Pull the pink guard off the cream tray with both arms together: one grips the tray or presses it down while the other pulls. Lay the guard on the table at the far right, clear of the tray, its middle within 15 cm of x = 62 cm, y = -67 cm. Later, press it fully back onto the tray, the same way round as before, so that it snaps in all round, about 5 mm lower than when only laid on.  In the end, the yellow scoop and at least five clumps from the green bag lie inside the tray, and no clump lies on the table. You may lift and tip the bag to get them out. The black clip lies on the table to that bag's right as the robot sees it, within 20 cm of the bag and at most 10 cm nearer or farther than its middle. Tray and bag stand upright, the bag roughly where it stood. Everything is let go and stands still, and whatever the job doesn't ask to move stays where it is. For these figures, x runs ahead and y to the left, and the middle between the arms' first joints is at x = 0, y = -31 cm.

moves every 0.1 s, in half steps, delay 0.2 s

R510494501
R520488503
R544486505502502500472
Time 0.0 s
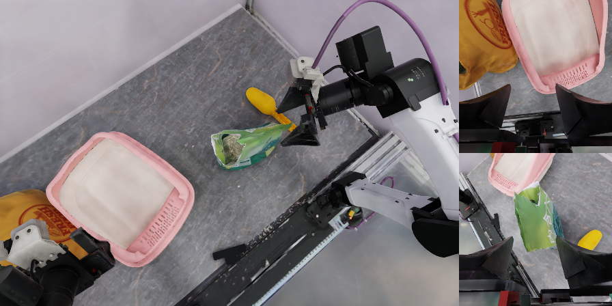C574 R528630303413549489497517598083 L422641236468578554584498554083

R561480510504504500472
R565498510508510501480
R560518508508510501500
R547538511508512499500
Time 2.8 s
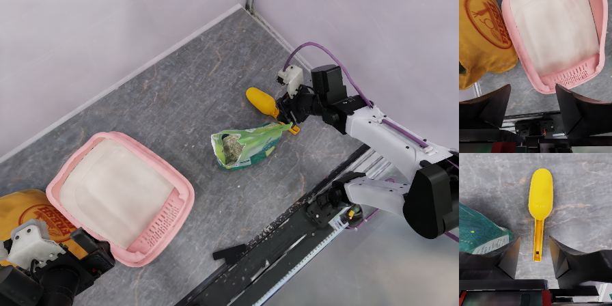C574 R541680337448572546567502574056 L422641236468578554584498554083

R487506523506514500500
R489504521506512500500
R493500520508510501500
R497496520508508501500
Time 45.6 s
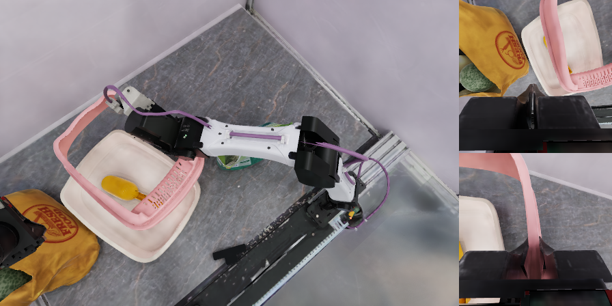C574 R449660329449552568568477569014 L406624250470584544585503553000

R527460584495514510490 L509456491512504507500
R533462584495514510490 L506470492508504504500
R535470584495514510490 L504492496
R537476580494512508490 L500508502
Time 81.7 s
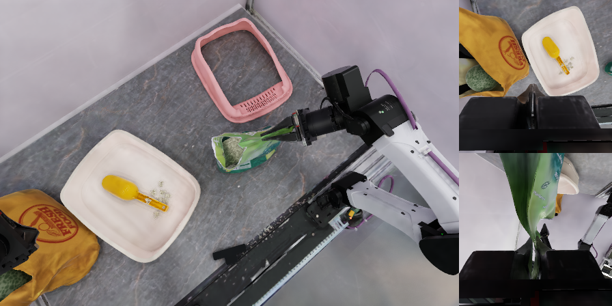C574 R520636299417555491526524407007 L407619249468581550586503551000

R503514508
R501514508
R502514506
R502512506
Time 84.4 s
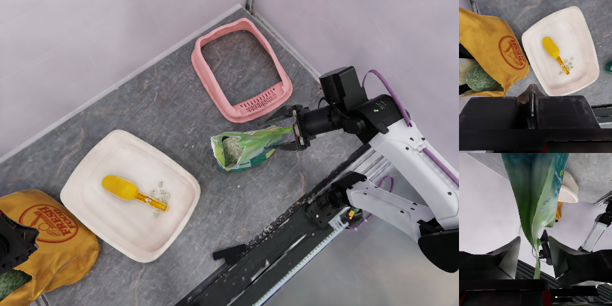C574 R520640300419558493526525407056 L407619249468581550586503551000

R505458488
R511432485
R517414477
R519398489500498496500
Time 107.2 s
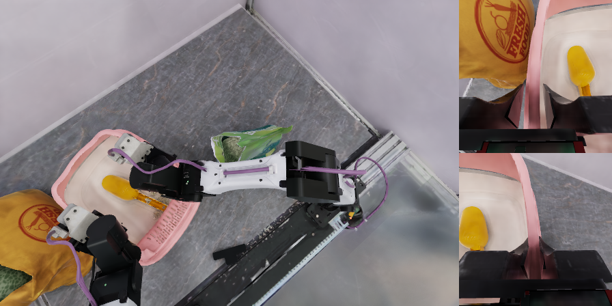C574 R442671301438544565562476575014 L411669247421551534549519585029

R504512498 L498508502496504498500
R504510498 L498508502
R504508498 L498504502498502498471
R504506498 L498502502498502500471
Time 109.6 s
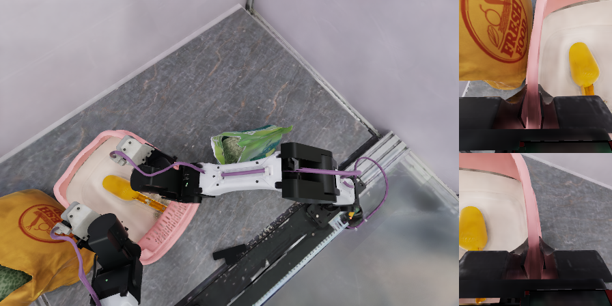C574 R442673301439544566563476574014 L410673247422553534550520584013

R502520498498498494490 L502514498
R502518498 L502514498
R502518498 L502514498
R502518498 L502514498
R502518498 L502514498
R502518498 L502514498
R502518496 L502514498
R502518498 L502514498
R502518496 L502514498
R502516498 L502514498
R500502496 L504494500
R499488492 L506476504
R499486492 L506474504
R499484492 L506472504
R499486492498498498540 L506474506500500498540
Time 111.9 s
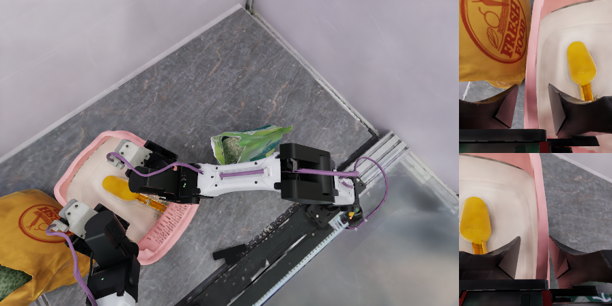C574 R443676299440550562559474577056 L411671248424555533551520584055

R488446503503504510500 L498494498
R482422495501502510500 L498496500
R481404487499500508500
R492398469498494504507
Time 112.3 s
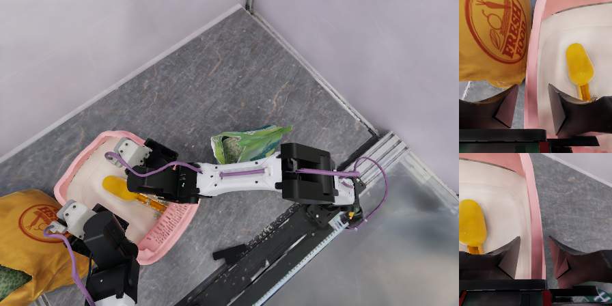C574 R442672300441548565561473575056 L411670248424555534551519584055

R505400454494490500507
R515430455494490498506
R532438438490484493500
R543436427486480495500
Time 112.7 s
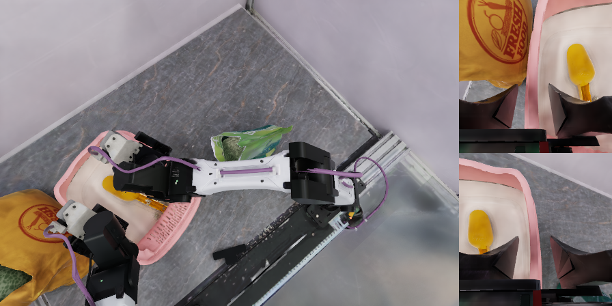C574 R441662298442550565559471575062 L410670248423555533550520584055

R553436417482476495500 L502488504
R560440410478472495500 L502478504
R566462406477472491500 L505450508
R568486406477470485500 L507430508
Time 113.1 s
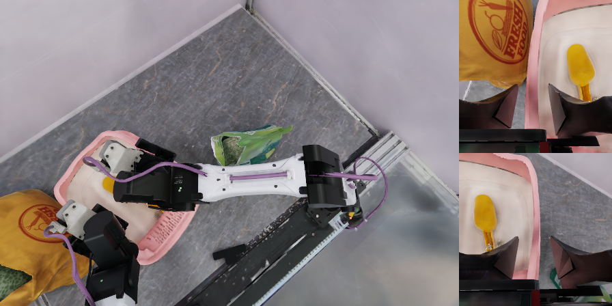C574 R449655289440556557550471582063 L411668249423554534550519584055

R566500410477472485500 L512414501498502494500
R564506414479474485500 L515414489497504488500
R555500427481478489500 L515436477493506484500
R553496427481478491500 L520448467490510473500
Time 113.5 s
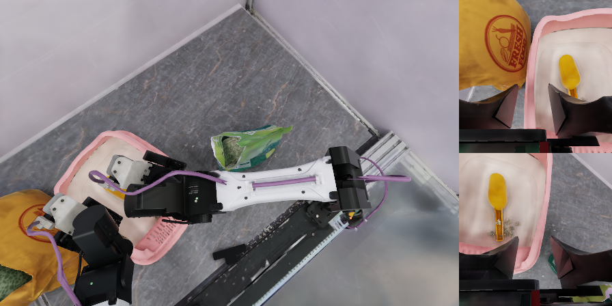C574 R457657279441566546537472588063 L411652252423552537551515585055

R557496423479476491500 L525456459490516463500
R548496435480480493500 L520474461490514467500
R551500429481478491500 L524476461492514465500
R555504425481478489500 L532482464492518463500
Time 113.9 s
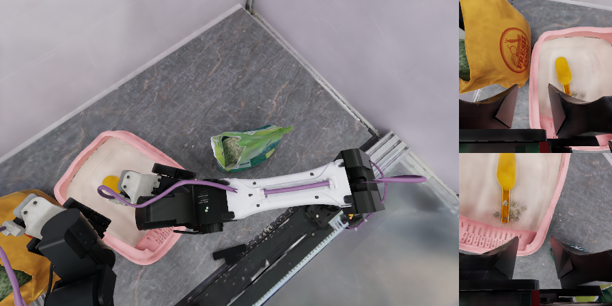C574 R463658272443572539528473592063 L411641249428558539554510584055

R563516416479476487500 L530484470492518463500
R570520408479474485500 L526484472494516468500
R568522410477474485500 L527496478492516471500
R566522414477474485500 L525504482491514477500
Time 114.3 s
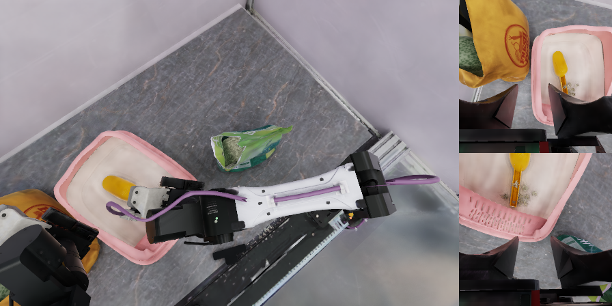C574 R471662264446579530517476595063 L413634245437565542558503582055

R565526416477476485500 L521512487493512482500
R567528416479476485500 L514518493493510488500
R568528414479476485500 L510518495493510490500
R566528414479476485500 L508514497495508492500
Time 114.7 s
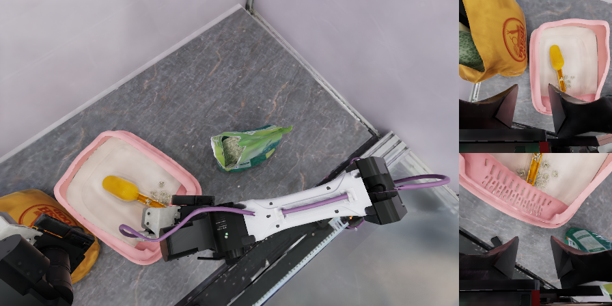C574 R480668252453586518503480598063 L415633243443570544560499580055

R565528416479476485500 L506512498494508494500
R565530418479476483500 L506512498496506494500
R567530420479476483500 L504510500496506496500
R563528426479478485500 L502508500496504496500
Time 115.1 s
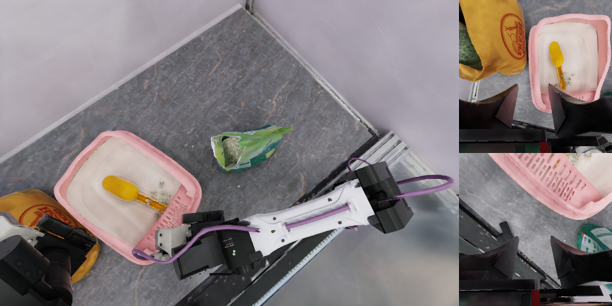C574 R488675242459591509490485598063 L416634243445571544562499579055

R552522439481484487500 L502506500
R546518445483486489500 L500504502
R537512450483488491500
R537514452485488491500
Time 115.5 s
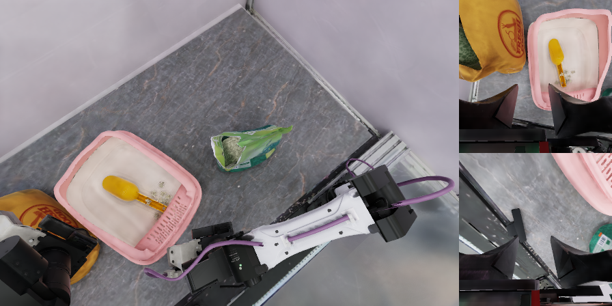C574 R494678236465594503481490598063 L416635243448573544563499578055

R535516456487490491500
R532516462487492491500
R528514468488494493500
R528516470489494491500
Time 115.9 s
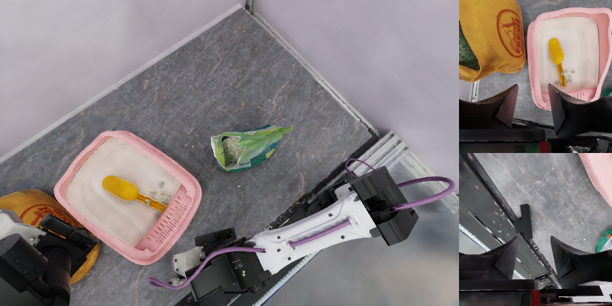C574 R496679232467594500478493597063 L416635243448573544563499578055

R528516470488494493500
R528518468489494491500
R528518468489494491500
R522514471488494493500
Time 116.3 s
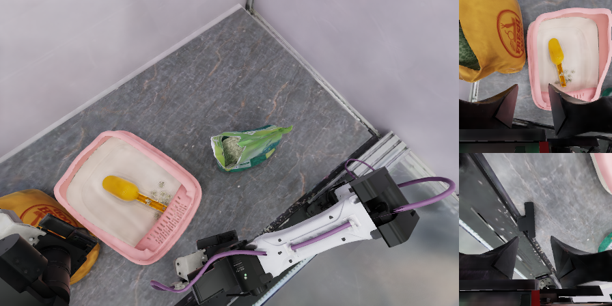C574 R498681231469595498476494597063 L416635243448573544563499578055

R520514475490496493500
R517514479490498495500
R517514479492498496500
R517514479492498496500
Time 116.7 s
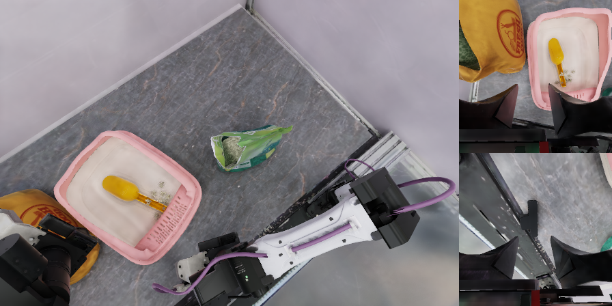C574 R499681230470595497475495597063 L416635243448573544563499578055

R515512479490498495500
R513510483492498496500
R507504486494498498500
R501500492
R500500496
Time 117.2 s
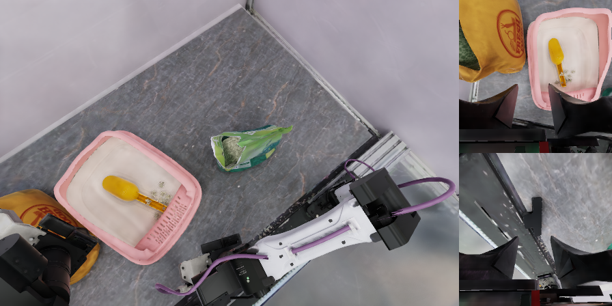C574 R501682228472596494474498597063 L416635243448573544563499578055

hold
hold
hold
hold
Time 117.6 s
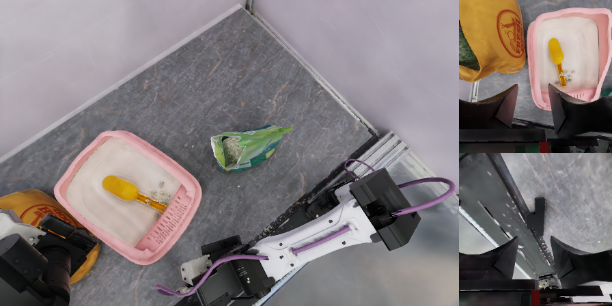C574 R501683227472596493473499596063 L416635243447573544563499578055

R498500498
R499502492500496500500
R497512488
R497524484500492500500
R495534488500494502500
R499540492
R496540496
R494536496
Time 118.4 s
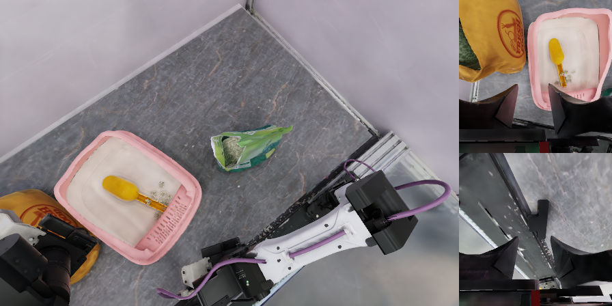C574 R501687226473596493472499596063 L416635243447573543563499578055

R492536496
R494534496
R492532496
R492530496
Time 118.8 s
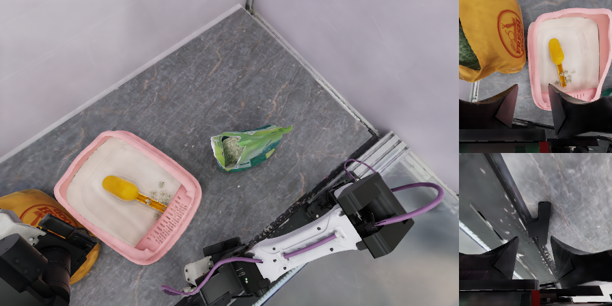C574 R501692226473596493472499596063 L416635243447573543563499578055

R494526496
R496522496
R496514498500496500493
R496510496500496500493
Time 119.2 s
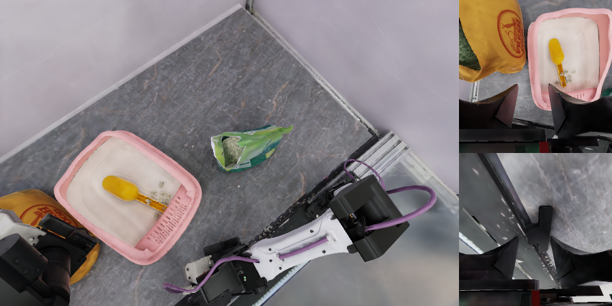C574 R501696225472596492472500596063 L416635243447573543563499578055

R496506498500498500491
R496504498500498500495
hold
hold
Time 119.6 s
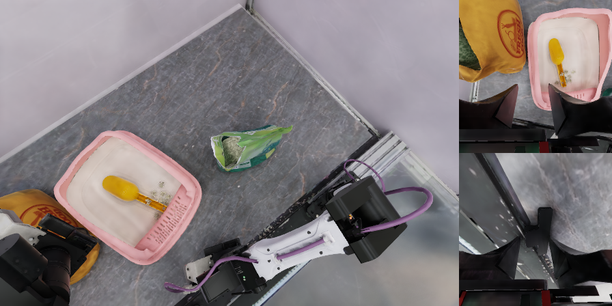C574 R501697225472596492472500596054 L416635243447573543563499578055

hold
hold
R496496500500498502460
R496496500500498502460
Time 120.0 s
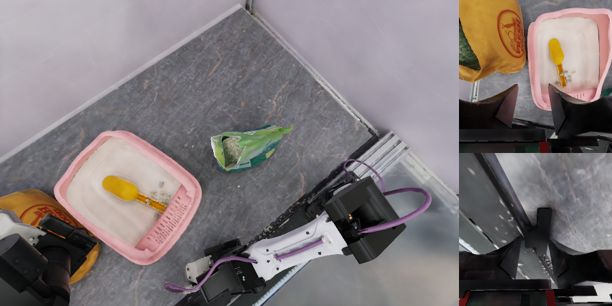C574 R501698225473596492471500596053 L416635243447573543563499578055

R496496502502498502460
R496496500502500502460
R496496500500500502460
R496496500
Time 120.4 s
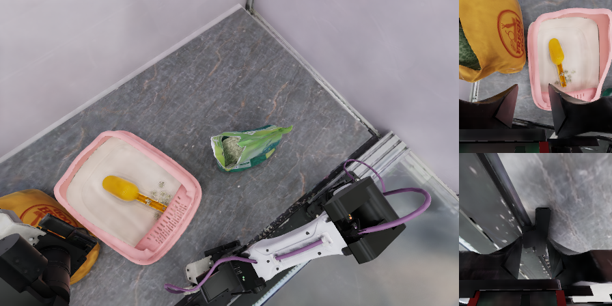C574 R501698225473596492470500595046 L416635243447573543563499578055

R496496500
R496490500
R498484500
R496468500
R496450502
R496424502
R500404504
R504394504
R508394506
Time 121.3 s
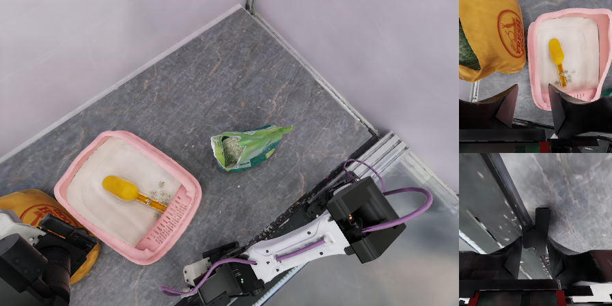C574 R500693224473596491470500595046 L416635243447573543563499578055

R513424511
R519454513
R521476513
R515480509
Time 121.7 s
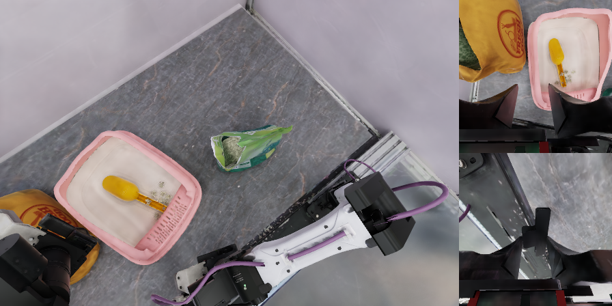C574 R498682224471595491470500595046 L416635243447573543563499578055

R509480509
R508478506
R504478504
R502482502
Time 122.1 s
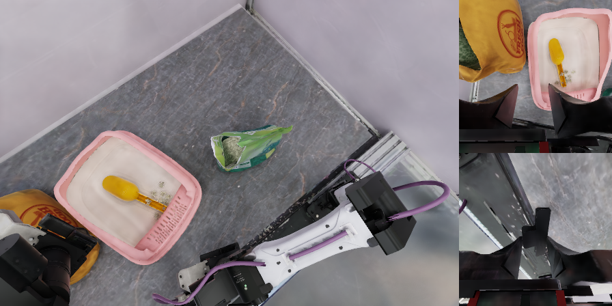C574 R500681225474596492470500595046 L416635243447573543563499578055

R498488500
hold
hold
hold
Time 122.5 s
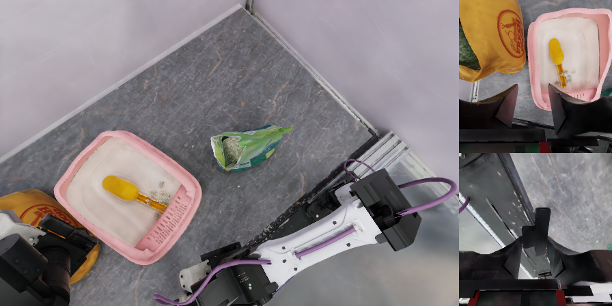C574 R501679225472596491470500595046 L416635243447573543563499578055

R498504500
R500504500
R500504500
R500504500
R500504500
hold
R500504500
R509494513500504502490
R520484525500510502490
R539468547500516504490
R556454564498522506490
R565448578498528506490
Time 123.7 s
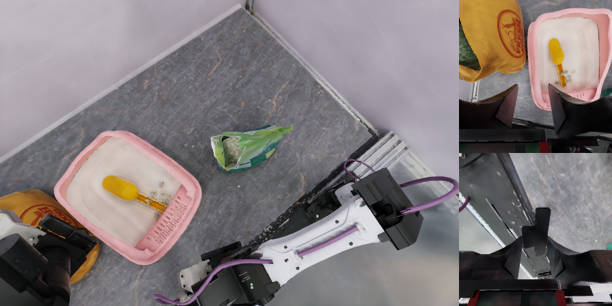C574 R503676227470595491472500596046 L416635243447573543563499578055

R569450583498532504490
R571460581498532502490
R573468581500532498490
R573472579500530496490
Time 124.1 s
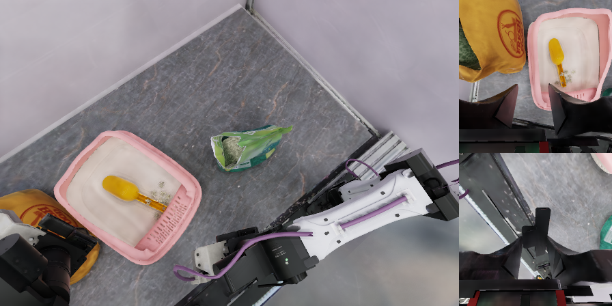C574 R511665238461592493484501599046 L416635243447573543563499578055

R571472577500530496490
R558486560500522494490
R558490558500522494490
R560490560501522492490
